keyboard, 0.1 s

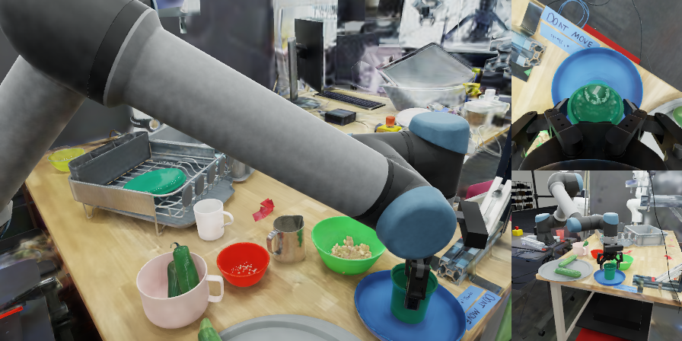R 247 455 467, 0 100 1, -36 1 -93, 85. Camera 521, -2 42 90, 100 5 0

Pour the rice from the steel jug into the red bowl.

> r5
